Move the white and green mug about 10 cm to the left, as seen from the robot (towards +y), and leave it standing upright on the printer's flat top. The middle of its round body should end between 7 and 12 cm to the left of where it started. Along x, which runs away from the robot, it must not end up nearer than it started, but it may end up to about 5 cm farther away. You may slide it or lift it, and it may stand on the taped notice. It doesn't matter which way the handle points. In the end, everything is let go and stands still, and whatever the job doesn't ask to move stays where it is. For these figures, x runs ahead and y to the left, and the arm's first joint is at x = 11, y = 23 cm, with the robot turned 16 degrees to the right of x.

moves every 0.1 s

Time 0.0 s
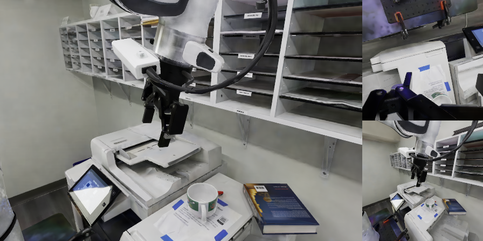C520 R484555361470595511452475584088e396481303

R508508510500498499460
R516516520500495498460
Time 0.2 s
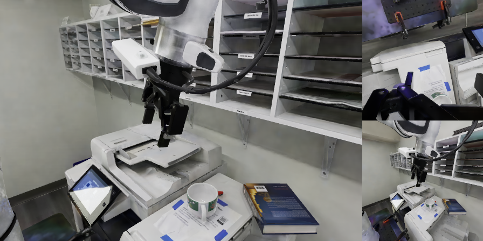C520 R484555362470595510451476584080e397481303

R521521527500494497460
R526527533500493497469
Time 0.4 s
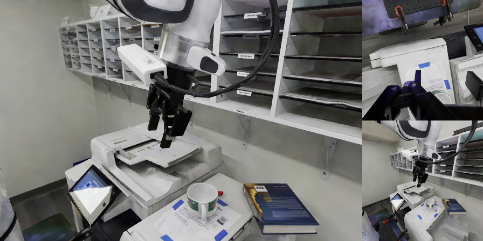C520 R487558365472595510449477583060e400480305

R528529535500492497479
R527527534501492497489
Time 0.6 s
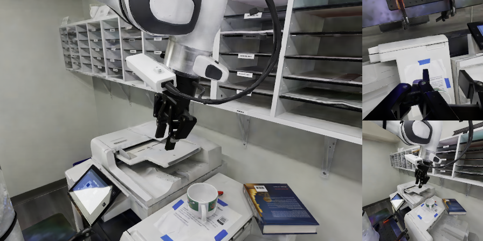C520 R490563369473596508445478581045e403479308

R528526534501492497500
R530525535501492496500
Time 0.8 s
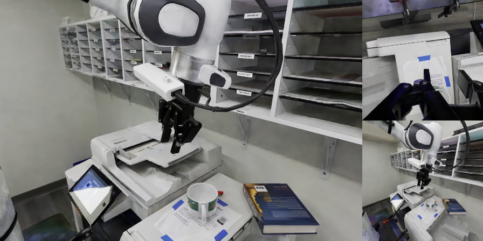C520 R493567374474596507442479579044e407478311

R530522534501493496500
R530524535501492496500
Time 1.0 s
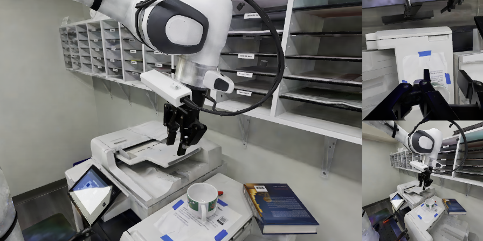C520 R496571378476597506439480577044e411477315

R531525535501492496500
R529525533501492497500
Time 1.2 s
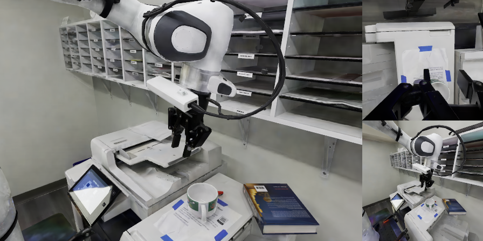C520 R499575382478597506436481574044e415477319

R530527534501492497500
R531528535501492497500
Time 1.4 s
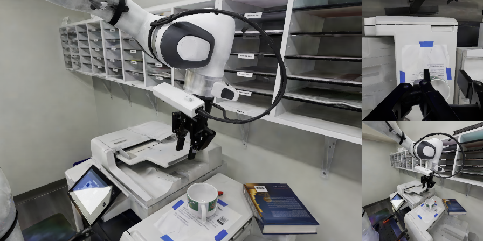C520 R502579386479598505433482572044e418477323

R530527533501493496500
R530529534501493496500
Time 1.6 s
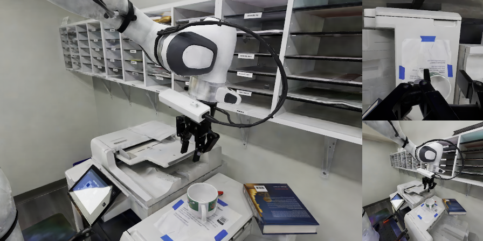C520 R505583390480598504430483570044e422478327

R529531534501492496500
R528529533501492497500
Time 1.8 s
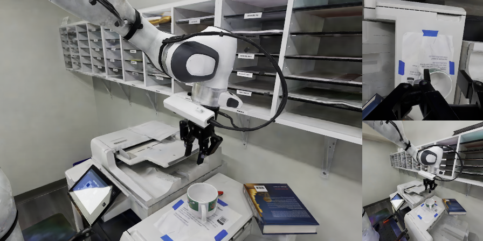C520 R508588394482598504428484567044e426478332

R528531533501492497500
R529533533501492496500
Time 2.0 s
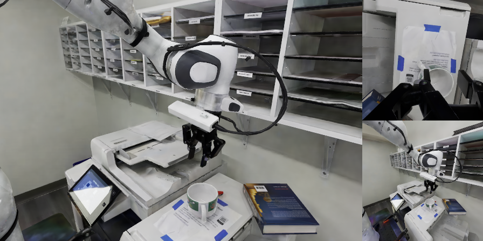C520 R511592398483599503425485564044e429480336

R528531531501493496500
R528534531501492496500
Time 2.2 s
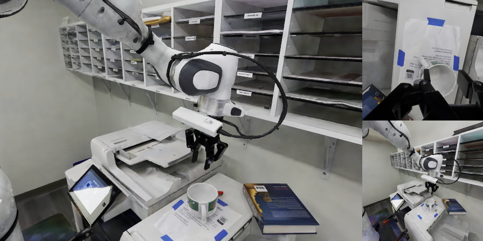C520 R514597402485599502422487562044e432481341

R528535532501492496500
R527533530501492496500
